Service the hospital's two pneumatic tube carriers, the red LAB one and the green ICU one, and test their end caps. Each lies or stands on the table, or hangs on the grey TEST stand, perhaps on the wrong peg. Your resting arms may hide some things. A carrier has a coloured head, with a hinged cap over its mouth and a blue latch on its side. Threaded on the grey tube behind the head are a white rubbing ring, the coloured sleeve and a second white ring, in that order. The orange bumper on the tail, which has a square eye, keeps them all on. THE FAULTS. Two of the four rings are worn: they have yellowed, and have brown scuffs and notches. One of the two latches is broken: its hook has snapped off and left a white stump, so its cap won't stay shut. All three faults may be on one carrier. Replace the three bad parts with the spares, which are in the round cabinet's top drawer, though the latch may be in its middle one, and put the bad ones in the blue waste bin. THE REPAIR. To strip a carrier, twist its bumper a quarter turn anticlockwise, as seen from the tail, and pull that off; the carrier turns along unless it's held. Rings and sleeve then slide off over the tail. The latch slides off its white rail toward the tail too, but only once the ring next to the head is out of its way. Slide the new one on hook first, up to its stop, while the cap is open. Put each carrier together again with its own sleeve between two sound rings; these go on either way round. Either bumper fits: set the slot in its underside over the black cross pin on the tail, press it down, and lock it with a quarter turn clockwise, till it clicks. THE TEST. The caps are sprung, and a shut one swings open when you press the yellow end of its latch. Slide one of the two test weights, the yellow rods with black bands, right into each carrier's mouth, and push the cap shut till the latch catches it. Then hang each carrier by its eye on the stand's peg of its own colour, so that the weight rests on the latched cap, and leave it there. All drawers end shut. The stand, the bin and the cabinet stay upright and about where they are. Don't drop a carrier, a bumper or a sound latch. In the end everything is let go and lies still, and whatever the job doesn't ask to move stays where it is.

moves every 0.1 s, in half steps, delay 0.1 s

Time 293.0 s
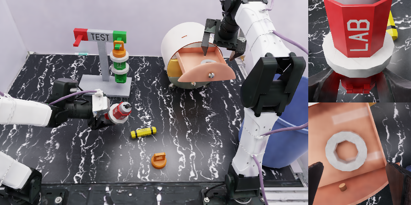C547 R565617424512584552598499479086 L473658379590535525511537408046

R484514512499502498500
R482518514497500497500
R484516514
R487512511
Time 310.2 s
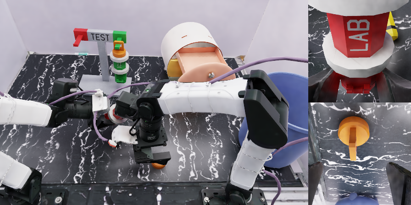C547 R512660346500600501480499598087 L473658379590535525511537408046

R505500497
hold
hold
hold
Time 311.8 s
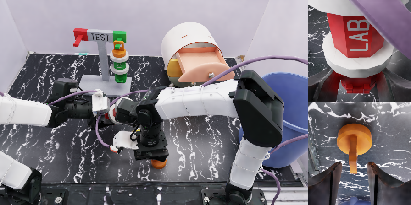C547 R513667346501600501480499598034 L473658379590535525511537408046

R502534499
R502530499
R504524499
R505520497
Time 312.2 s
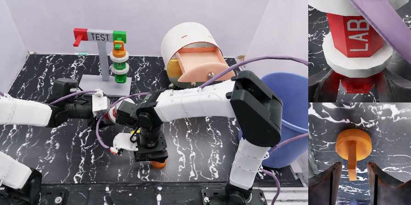C547 R512670346500600501480499598034 L473658379590535525511537408046

R507518498
R507516498
R507516496
R507514498
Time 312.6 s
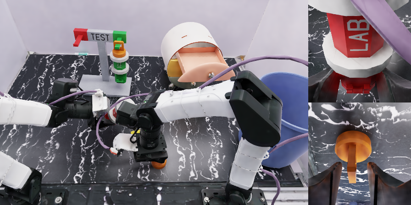C547 R513671346500600501480499598034 L473658379590535525511537408046

R502508499
hold
hold
hold
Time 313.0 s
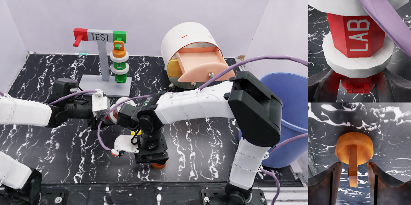C547 R513672346500600501480499598034 L473658379590535525511537408046

hold
hold
R502500501500498500466
R502500501500498500466
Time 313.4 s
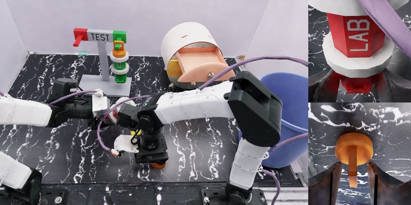C547 R513672346500600502480499598021 L473658379590535525511537408046

R502500501500500500479
R500500500500500500493
R500500500500500500493
R500500500500498500493
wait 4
R500464500
R500430500
R498394501
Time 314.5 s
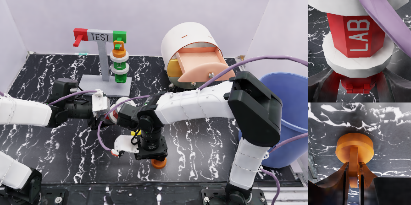C547 R514671345502600501480499598009 L473658379590535525511537408046

R493364502
R480358521509500519492
R472364536514498531492
R465364551521494543492
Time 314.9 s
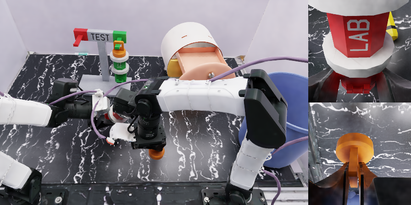C547 R509654348495600504480495598009 L473658379590535525511537408046

R458358561527492553492
R451350565530488558492
R445344566534486559492
R438358568531488554492
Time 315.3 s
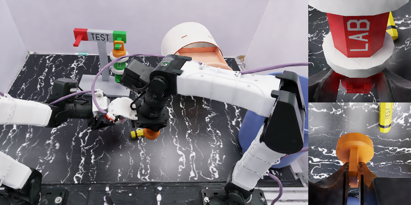C547 R505637357473595515480479596009 L473658379590535525511537408046

R431372568530490550492
R436408559522492539492
R441436548518494532492
R448470538513496522492
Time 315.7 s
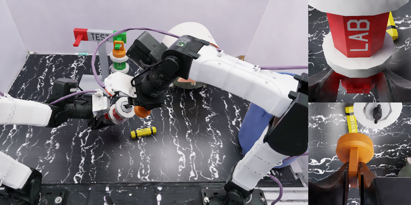C547 R498625365458588524481466592009 L473658379590535525511537408046

R450492532510498517492
R458490526508498517492
R468484520506500514492
R477482515505500512492
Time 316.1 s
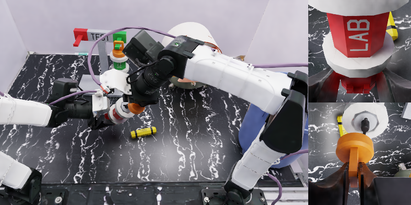C547 R494626367455586525481464591009 L473658379590535525511537408046

R482484512503500511492
R483484510503500511492
R483482510503500511492
R485484508504500509492
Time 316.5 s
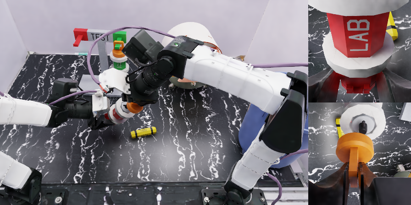C547 R493626368454585525482463591009 L473658379590535525511537408046

R490486508502500507492
R495488505
R497490503
R498492501
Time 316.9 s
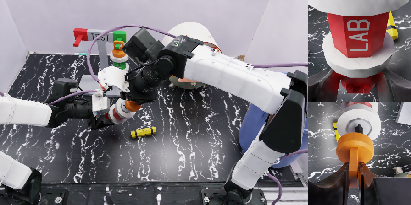C547 R492626368452584526483462591009 L473658379590535525511537408046

R498492501
R498492501
R498492501
R500496500
hold
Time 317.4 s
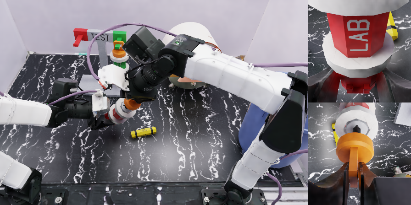C547 R492624369451583526483461591009 L473658379590535525511537408046

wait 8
R498508501
R495514503
R493518504
R492520506
R490524506
R490526508
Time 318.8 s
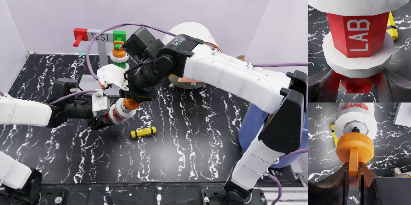C547 R491625369451583526483461591009 L473658379590535525511537408046

R490530506499500498492
R493530504
R497528503
R500524500
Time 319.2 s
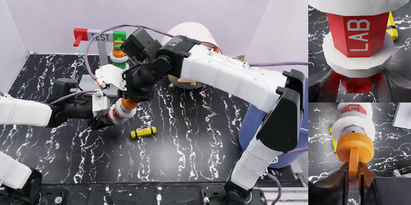C547 R490626370451583527483461591009 L473658379590535525511537408046

R500522500
R502522501
R502522501
R502518499
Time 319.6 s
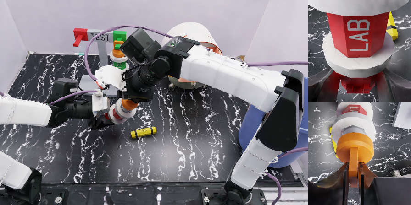C547 R490627370451583526483461591009 L473658379590535525511537408046

R500512500
R498504501
hold
hold
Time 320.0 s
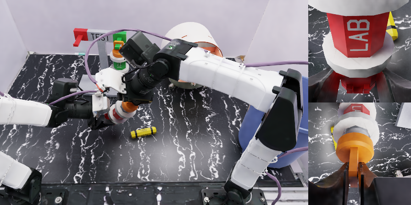C547 R490629370451584526483462591009 L473658379590535525511537408046

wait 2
R500502500
R499506502
R497510503
R495512503
R497508503
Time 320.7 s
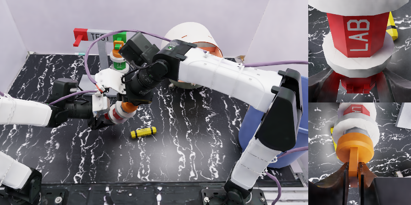C547 R489630370452584526483462591009 L473658379590535525511537408046

R497504503
hold
hold
hold
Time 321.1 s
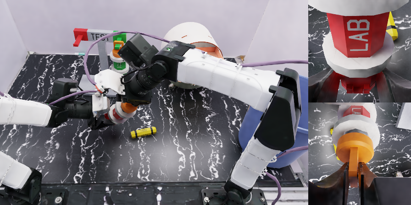C547 R489630371451584526483462591009 L473658379590535525511537408046

hold
R498506501
R495510503
R495512505
R493514504
R491514504499502502492
R493510502
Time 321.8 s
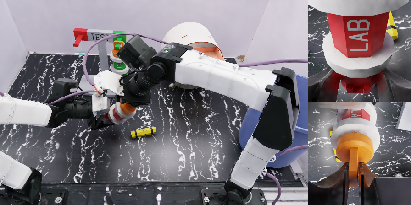C547 R488632371452584526483462591009 L473658379590535525511537408046

R496506501
hold
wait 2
R498502501
R498504501497504503492
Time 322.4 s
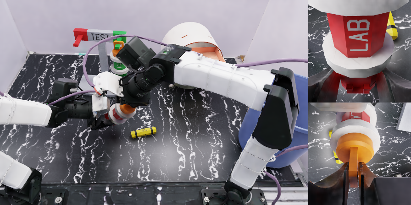C547 R488633371451583526483462591009 L473658379590535525511536407046

R498504501490514506492
R498502499483524508492
R498502499473540513492
R498502501464552517492
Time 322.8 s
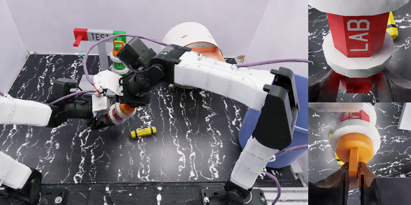C547 R488633372451583526491465593009 L473658379590536525512536407046

R498500501459560520492 L502496501
R498498499455566519492 L504496501
R499498498455568521492 L504494501
R501498498453570520492 L504494499
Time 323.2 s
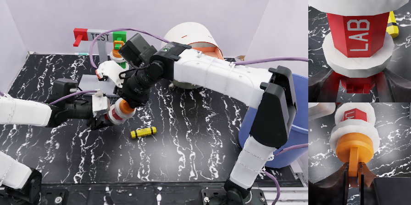C547 R487634372450583526520481596009 L472659380590536526512536407046

R501496496453570520492 L504494499
R501496498453570520492 L504494499
R501496498453570520492 L504494499
R501496498453568520492 L504494499
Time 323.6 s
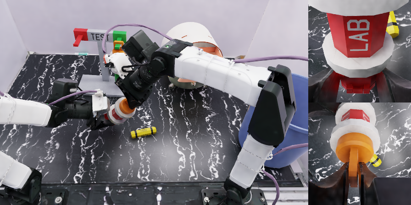C547 R487634372450583526550504587009 L472659380590536526512536407046

R501496498453568518492 L504494499
R501498498453568518492 L504496499
R501500496453568518492 L502498499
R501502496453568518492 L502498499
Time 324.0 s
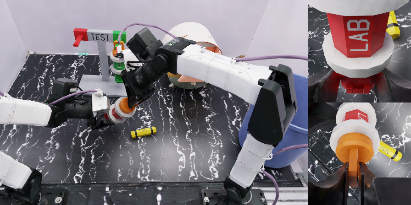C547 R487633372449582525572525565009 L472658380590535526512537408046

R501502496456562517492 L503500497
R501504496460554516492 L503500497
R502502494470544512492 L503498497
R502502494476536510492 L503498497
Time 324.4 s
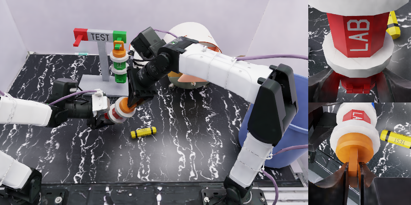C547 R487633373450583524584540538009 L472658380590536526512536408046

R502500494484524506492 L503496497
R501498496491514504492 L502496499
R501498496493508502492 L502496499
R501498496496506501492 L502496499
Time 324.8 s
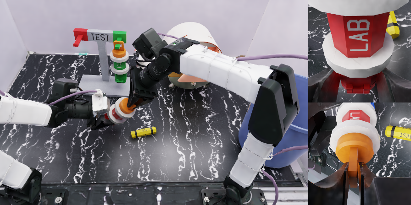C547 R487634372450583524586543528009 L472659380590536526512536408046

R501498496 L502496499
R501498496 L502496499
R501498496 L502496499
R501498496 L502496499
R501498496 L502496499
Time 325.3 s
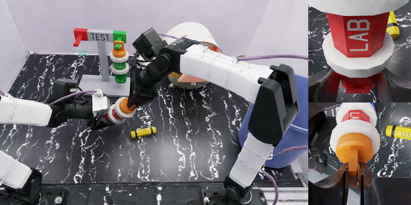C547 R487633372450583524586544527009 L472659380590536526512536407046

R501498496 L502496501
L502496501
hold
hold
